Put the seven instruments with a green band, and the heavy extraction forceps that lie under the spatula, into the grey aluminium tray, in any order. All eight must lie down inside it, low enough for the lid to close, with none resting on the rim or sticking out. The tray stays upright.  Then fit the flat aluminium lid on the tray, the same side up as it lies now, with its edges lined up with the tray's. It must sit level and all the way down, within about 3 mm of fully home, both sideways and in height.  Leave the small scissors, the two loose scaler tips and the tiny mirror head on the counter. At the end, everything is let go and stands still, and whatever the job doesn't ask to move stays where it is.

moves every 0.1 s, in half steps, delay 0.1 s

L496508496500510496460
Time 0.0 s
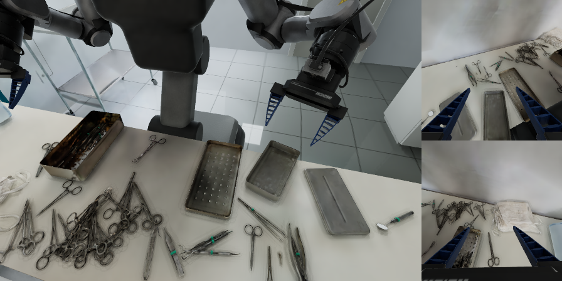C545 R361580355500559420400497497101e386566464 L541584334451558436419495558101e552555434

L494518492500520490460
L484540478500548478460e567466445
L476562468502570468460e589450407
L474570464504578464462
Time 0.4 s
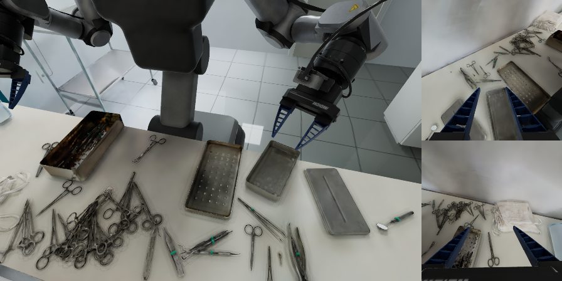C545 R361580355500559420400497497101e386566464 L538592331442567453442507581040e560551423

L472570464504582464478
L473568460502582464492e538454355
L473568460499580462500e520450356
L478570464501580462500
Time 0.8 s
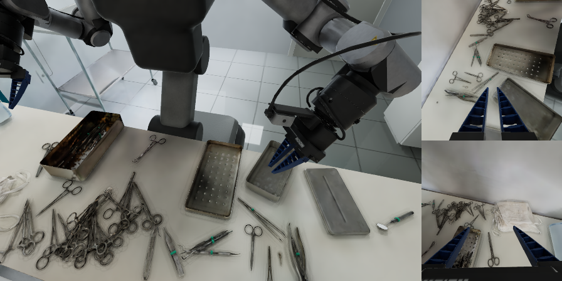C545 R361580355500559420400497497101e386566464 L534605324444581485494514599018e569545399

L475568462501582462500
L473564456501580462500
L473562458502578464500e430490379
L478542470500554476500e451484419
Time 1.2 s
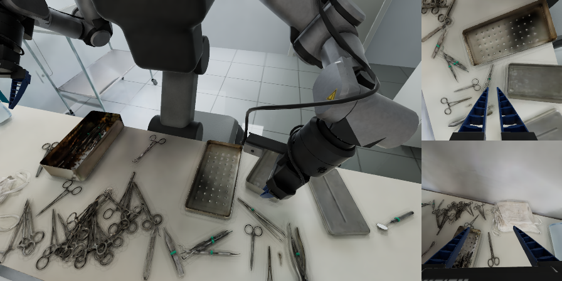C545 R361580355500559420400497497101e386566464 L530620318469594513554506584018e561542373

L490524480500530484500
L498512492500514492500
L494502496
hold
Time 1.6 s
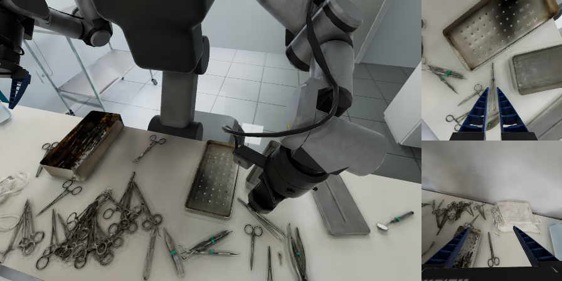C545 R361580355500559420400497497101e386566464 L528625314481596518571500571018e554541363

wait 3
L500508500500502500500
L498518502500504500500
L494532506500504500500
L492540506500504500500e494498492
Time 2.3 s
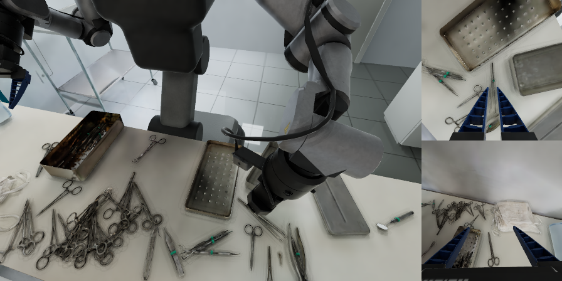C545 R361580355500559420400497497101e386566464 L527628314482597518572500569018e554541362

L492540510e494494490
L498534508
L496524506
L496514502
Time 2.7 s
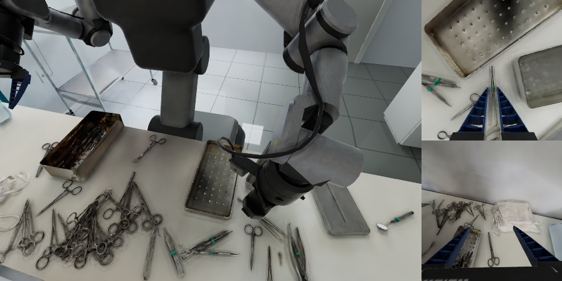C545 R361580355500559420400497497101e386566464 L526635316482597519573500568018e552542361

L500506500500500500482
L500502500500500500482e504484490
L500500500500500500492e504482490
L504500502500500500493
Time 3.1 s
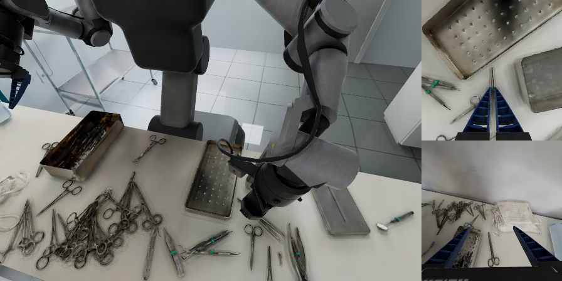C545 R361580355500559420400497497101e386566464 L526636316482597519573500568007e552541361

L500500500500500500493
hold
hold
hold
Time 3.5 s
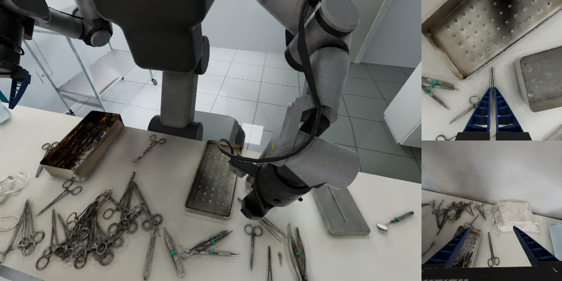C545 R361580355500559420400497497101e386566464 L526636316482597519574500568007e552540360

hold
L500486500
L500472500
L500446500
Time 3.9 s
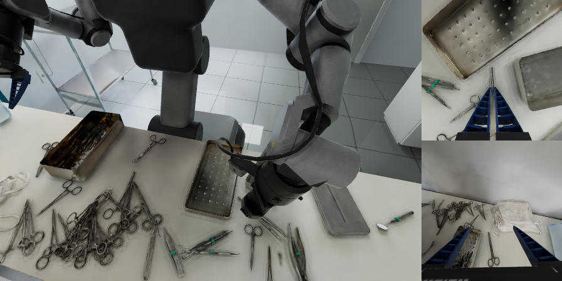C545 R361580355500559420400497497101e386566464 L526633316482597519573500568007e554538361

L500428500
L506446508500484500493
L508474518502470500493e534460514
L515494538506446502493e544460531
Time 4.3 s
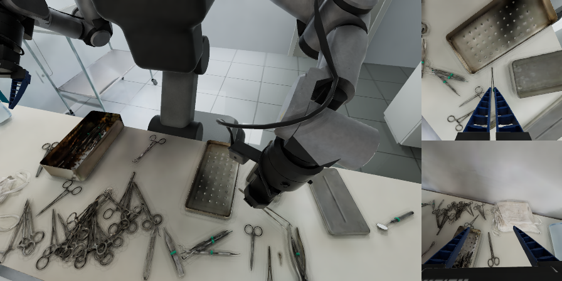C545 R361580355500559420400497497101e386566464 L525623317480596518567500574007e559533363

L523500548508426500493
L527504560510420500493
L525504560508420500493
L525504560508420500493
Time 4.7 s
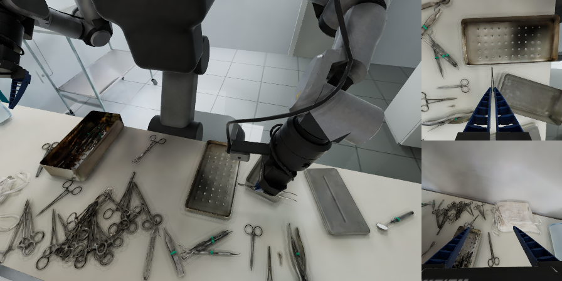C545 R361580355500559420400497497101e386566464 L529623327471595507510496599007e570523373

L525504562508418500493
L525504562508418500493
L525504564510420500493e521446546
L525502562510422500493e515446538
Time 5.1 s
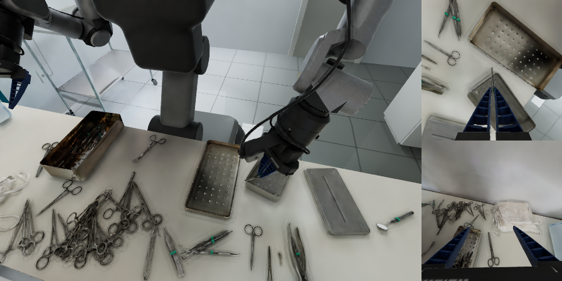C545 R361580355500559420400497497101e386566464 L533623337470595495455491589007e576512382

L523502560508422502493
L519502546506448500493
L512504532504472498493
L504502514502488500493
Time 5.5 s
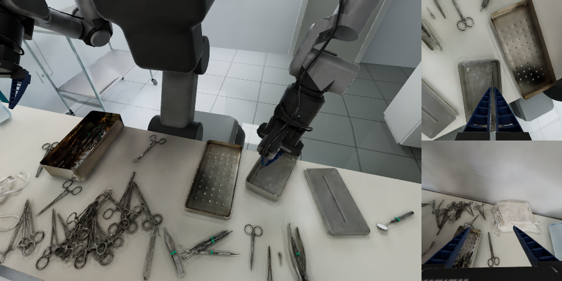C545 R361580355500559420400497497101e386566464 L537624346474595485418487555007e577503386

L500500508
hold
hold
hold
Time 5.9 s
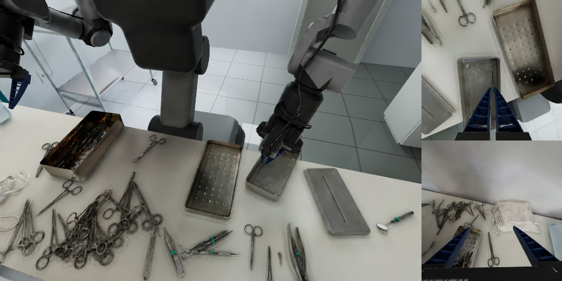C545 R361580355500559420400497497101e386566464 L537624347474595485417486555007e577503387

L502516500
L500530500
L498544502
L498552498
L498538500
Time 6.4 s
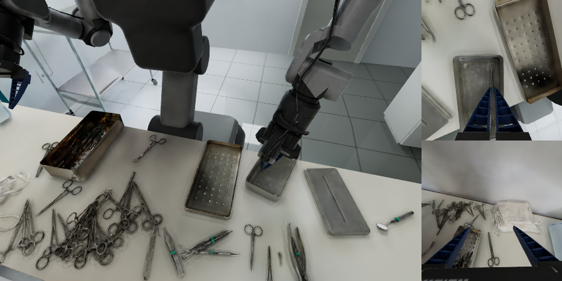C545 R361580355500559420400497497101e386566464 L537632348474596486417486555007e578511389

L496520498
L498508498500500500514
L498502498500500500505
hold
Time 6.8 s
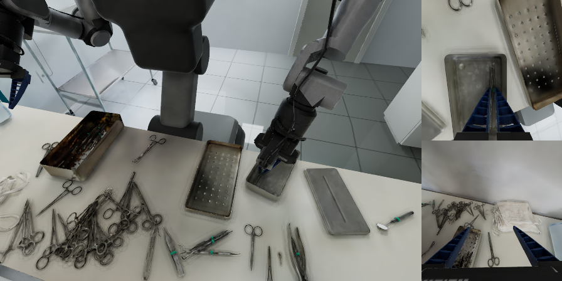C545 R361580355500559420400497497101e386566464 L537635348474596486417486554012e578516390

hold
hold
hold
L500482500
L500464500
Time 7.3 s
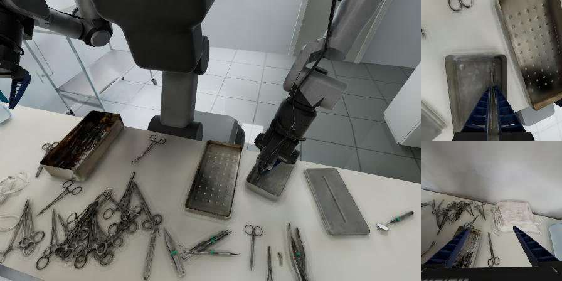C545 R361580355500559420400497497101e386566464 L537633347474596485417486554012e578513389

L504448498500502498500
L510438498
L546462481498510488505
L582492469498518476505
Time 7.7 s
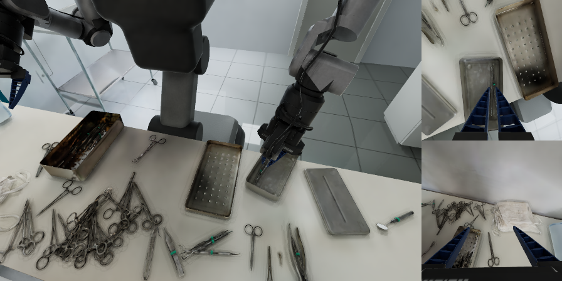C545 R361580355500559420400497497101e386566464 L541624346478596486419490558014e577503387

L605504455498520470500
L613504442496524470500
L617504442496524470500
L617502444496522468500
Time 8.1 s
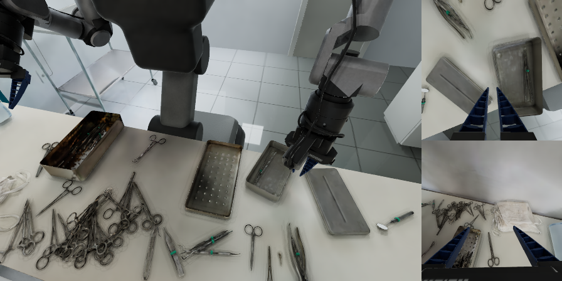C545 R361580355500559420400497497101e386566464 L565625335497599486430508571016e577506385

L617502444496522468500e502546504
L615504442496524470500e500552502
L615504442494522470500
L617502442496522468500
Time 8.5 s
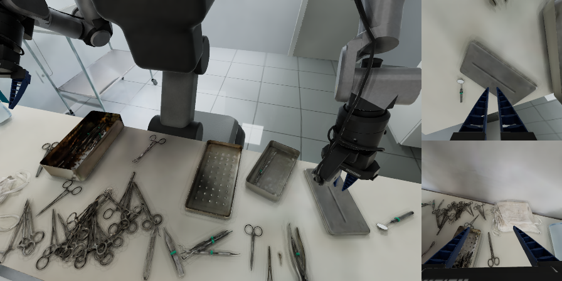C545 R361580355500559420400497497101e386566464 L591625324518596481448526582016e576514385

L613504446498522468500
L611504444496522470500
L575504461496516480500
L544502477498508488500
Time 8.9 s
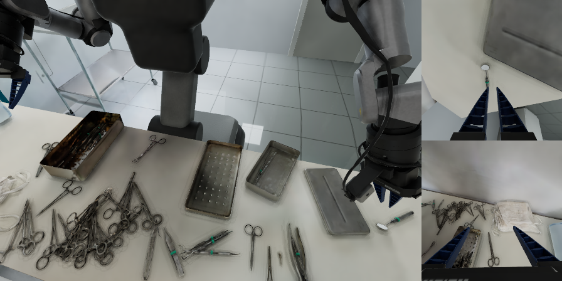C545 R361580355500559420400497497101e386566464 L611626315533591476467536587016e574522382

L518502490498504496500
L504500496
hold
hold
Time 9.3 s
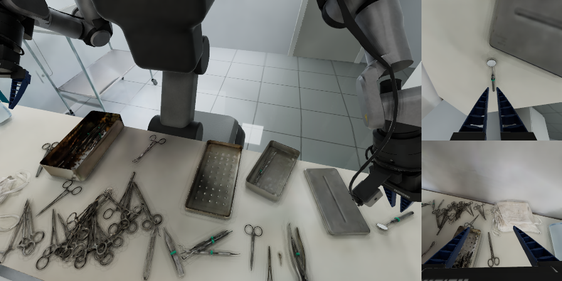C545 R361580355500559420400497497101e386566464 L615626312536590474470538588016e573525380

hold
L506512498
L510524494
L512540488
L516548484
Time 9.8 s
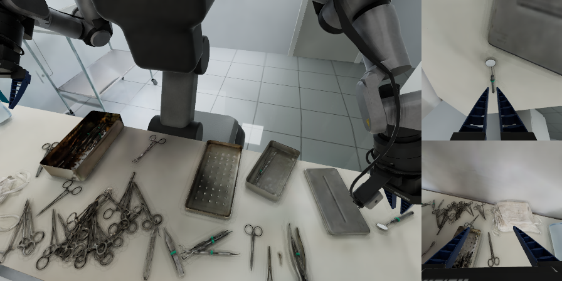C545 R361580355500559420400497497101e386566464 L617629312536590474471537588016e571528379

L510534488
L502516492
L502506494500500500483
L500506496500500500483
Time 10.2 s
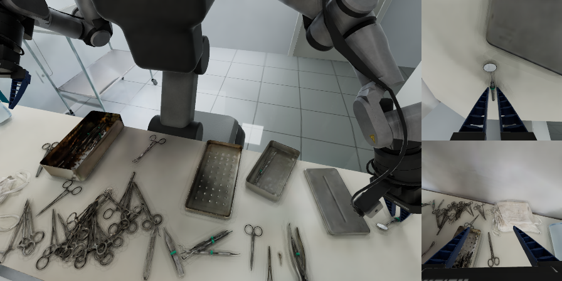C545 R361580355500559420400497497101e386566464 L620635310536590474470537588006e567536375

L498504498500500500494
L498504500500500500494
L498504500502500500494
L496504500
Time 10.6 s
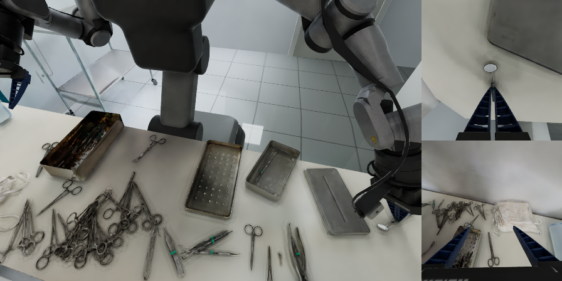C545 R361580355500559420400497497101e386566464 L620635310536589474470538588006e566536375

L496504500
L496504502
L496504502
L496504500
L496502500
L496504502
L496504502
L496502502
L496502502
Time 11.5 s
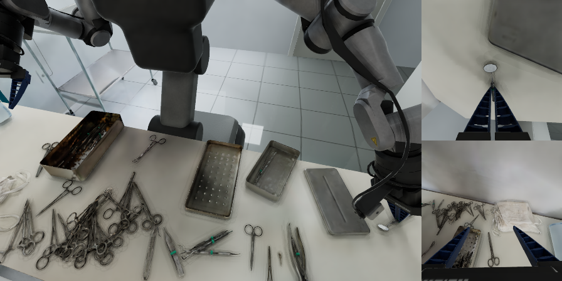C545 R361580355500559420400497497101e386566464 L620635309536590474470537588006e566536374

L498504502
hold
hold
L498502502
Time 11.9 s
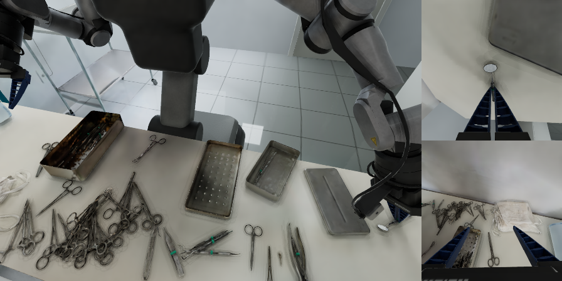C545 R361580355500559420400497497101e386566464 L620635309536590474470537588006e566536374

L498502502
L498490504
L498476502
L506444500
L510418498
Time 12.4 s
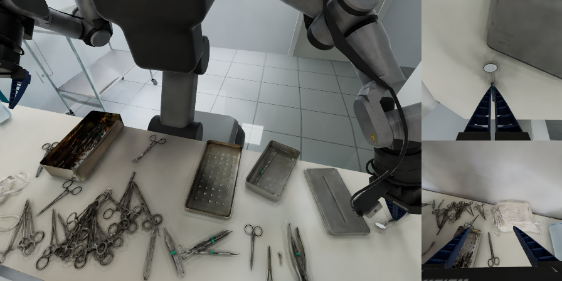C545 R361580355500559420400497497101e386566464 L618633310535590475470536588006e568533376

L490436506498496498495
L468466514500490500495
L428488531504482500495
L405492541504476500495
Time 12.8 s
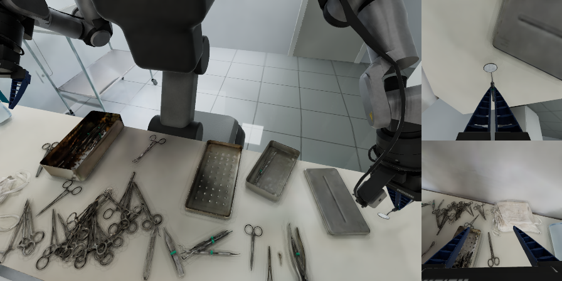C545 R361580355500559420400497497101e386566464 L610623314537590479460536584005e573523380

L387498546504476502495
L391494548504474502495
L387494544504474504495e496522504
L387494542504472502500e492534498
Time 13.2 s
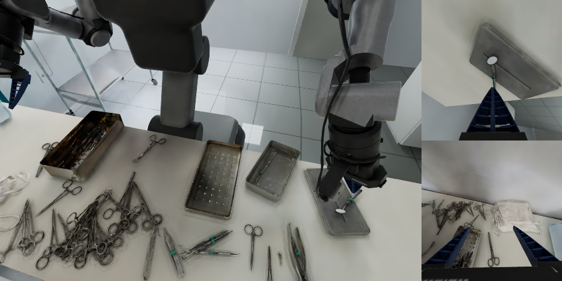C545 R361580355500559420400497497101e386566464 L589624324538592490444532577000e574521380

L383498542502470504500
L383496538502474504500
L500500500500500500500
L500500500500500500500
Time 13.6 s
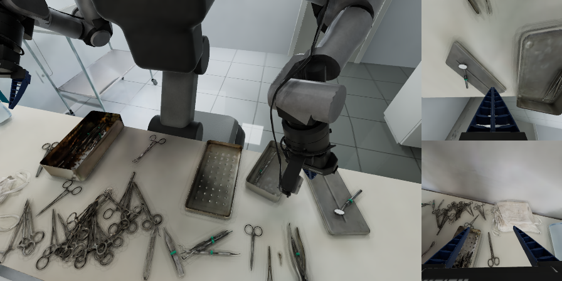C545 R361580355500559420400497497101e386566464 L568624333536593500431527567000e572528379

L496492514500488496500
L476498496
L506494492
L504494492
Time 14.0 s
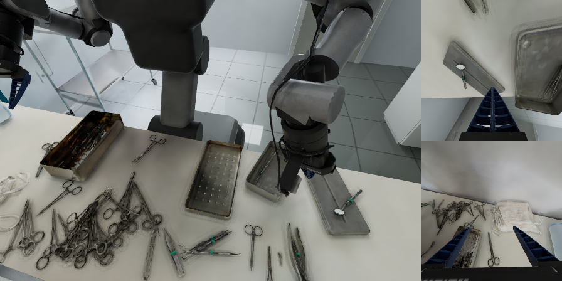C545 R361580355500559420400497497101e386566464 L567624335537593501429527565000e572527380

L504494492
L518494486498504504500
L528494482500506508500
L566494471502512520517
L591492457502520534517e514452508
L607486457502518530512e506474500
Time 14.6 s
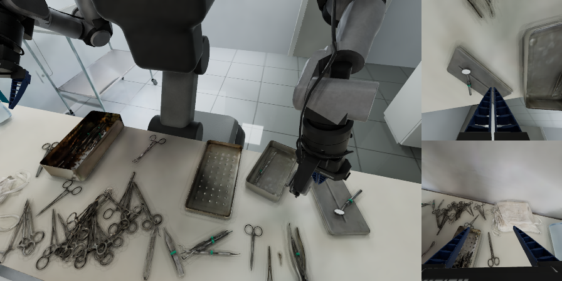C545 R361580355500559420400497497101e386566464 L577624328520598500434514574014e573524380

L568490471500508518500
L556494467498506518500
L542496471498510518500
L536494478498502512500
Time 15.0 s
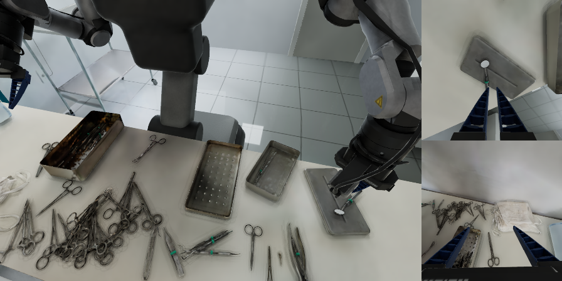C545 R361580355500559420400497497101e386566464 L589623324507600500440505580016e573523379

L526496482500506512500
L516496486498502508500
L504498492
hold
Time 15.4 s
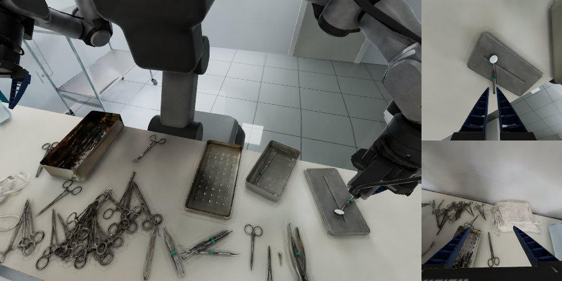C545 R361580355500559420400497497101e386566464 L594622321500600499442501581016e570527375

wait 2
L498508498
L496516500502498500500
L496530502
L496540502502498500500
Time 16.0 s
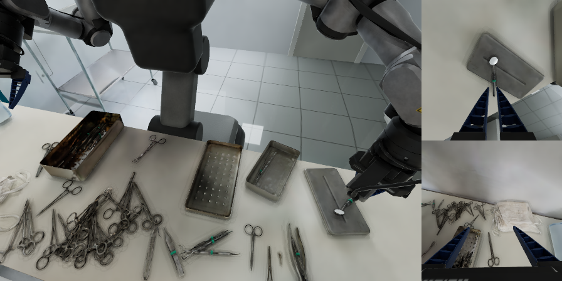C545 R361580355500559420400497497101e386566464 L593626321500600500441500581016e569529374

L496542502
L498538498
L500524498
L500512500
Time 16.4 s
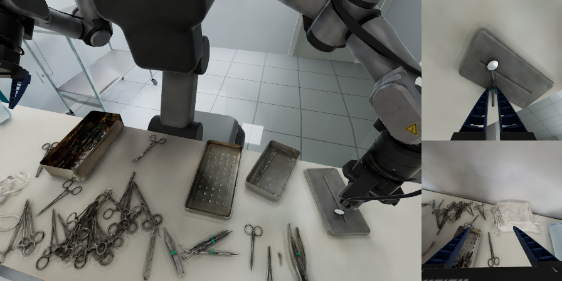C545 R361580355500559420400497497101e386566464 L593633321500600500440500580016e566534372

L504502500500500498484
L502500500500500500484
L500500500500500500492
L500500500500500500492
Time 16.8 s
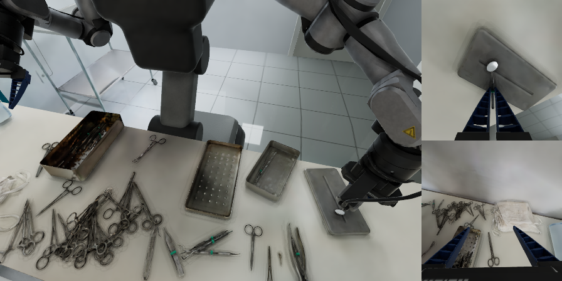C545 R361580355500559420400497497101e386566464 L593634321500600500440500580008e565534371

L500500500500500500492
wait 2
L500490500
L500478500
L502456500
L502442502
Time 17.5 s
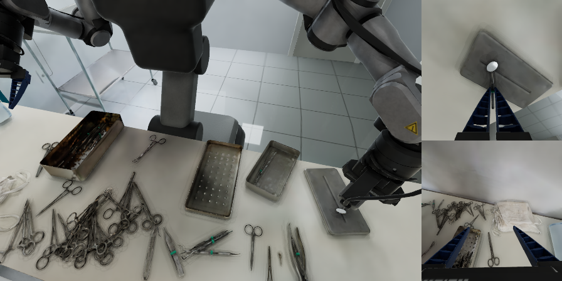C545 R361580355500559420400497497101e386566464 L592629321500600500440500580008e568531373

L484458508498496496492
L464480518496492494492
L433496537492488490492
L450500531494490490492
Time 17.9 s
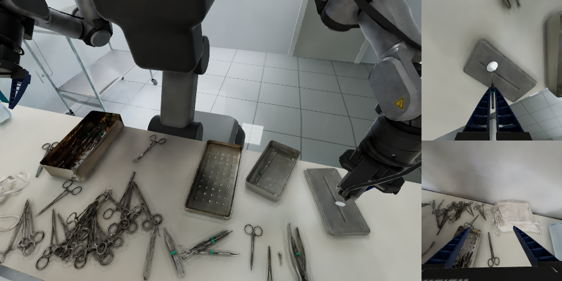C545 R361580355500559420400497497101e386566464 L585623323505600495433507574008e573523380

L437504541496494492492
L456500525494490492492
L437504537494492492492
L454502527494490492492
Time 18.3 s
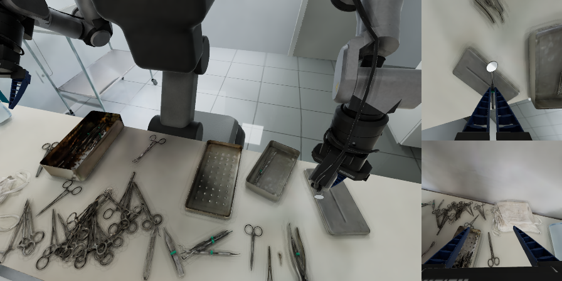C545 R361580355500559420400497497101e386566464 L574623329512599491428515567008e576517385

L425504537494490492492
L409502543488480484492
L381504554486482486492e492568516
L413502537490488492492e490564510
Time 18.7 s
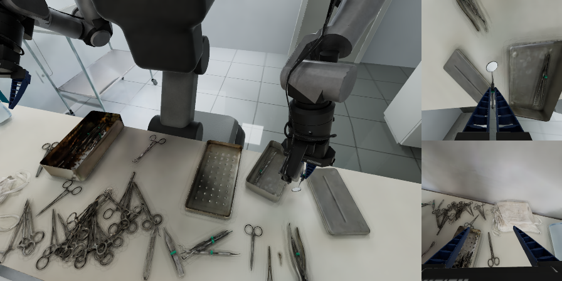C545 R361580355500559420400497497101e386566464 L560624336522597486423526558008e576518386

L442502519494494498492
L480500504
L490500502
hold
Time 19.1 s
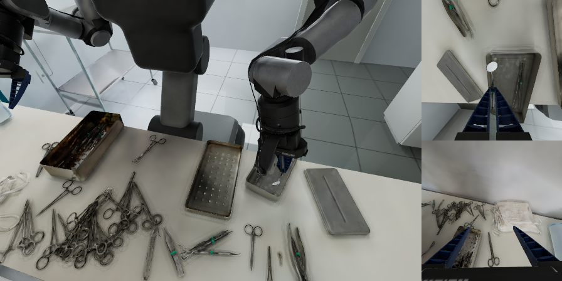C545 R361580355500559420400497497101e386566464 L550624340525596484421530553008e575527387

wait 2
L500514498
L500528500
L500546502
L500554500
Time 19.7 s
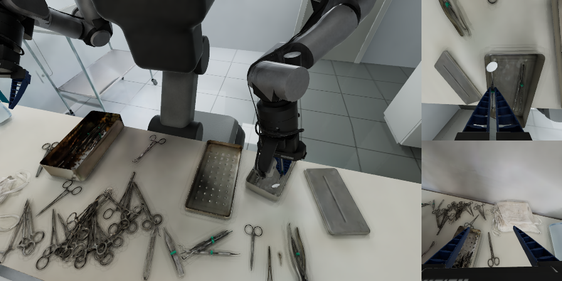C545 R361580355500559420400497497101e386566464 L550629340525595483421530553008e574530388

L498538502
L498520500e496504490
L500508498500500500514e500494488
L502502498500500500505
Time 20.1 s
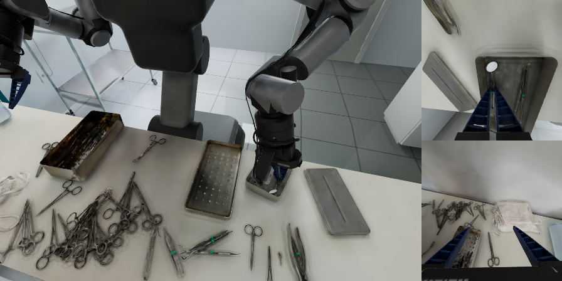C545 R361580355500559420400497497101e386566464 L550635340525595484421530553010e573534387

hold
hold
hold
hold
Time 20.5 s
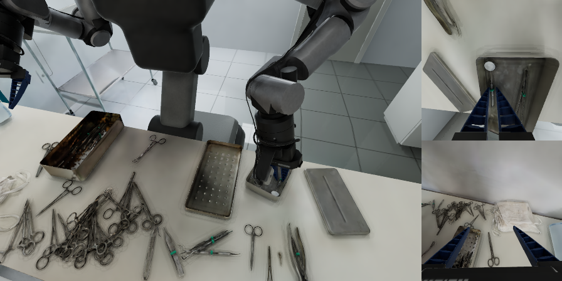C545 R361580355500559420400497497101e386566464 L550635340525595484421530553013e573533387

L500482500
L500464500
L496448496500504498500
L490440494500508498500
L454462469504534498511
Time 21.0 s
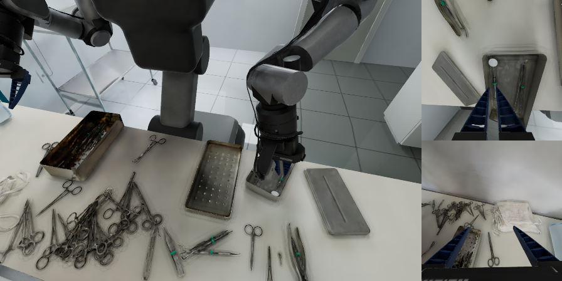C545 R361580355500559420400497497101e386566464 L549627340525595484422530555013e573529385

L421488443510560498511
L391504429514576500506e453540425
L385504420514584498500e439534413
L379502418514586496500
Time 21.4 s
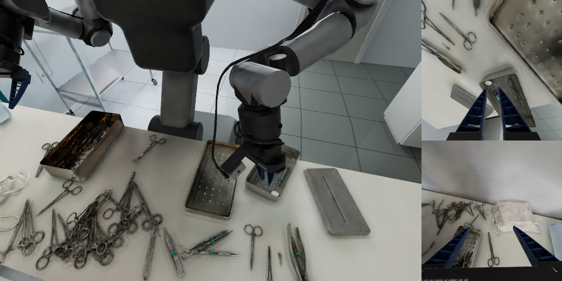C545 R361580355500559420400497497101e386566464 L533624329519596482456525587023e567532374

L379502418514586496500
L377502418514586498500
L381500420514584496500
L379500420514584496500e397492421
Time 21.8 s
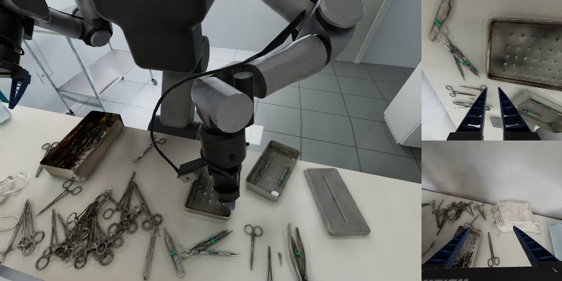C545 R361580355500559420400497497101e386566464 L509626313511598484520514597023e550538358

L379502420514586498500e385484428
L385500418512584496500
L385500422512580496500
L415498445510556498500
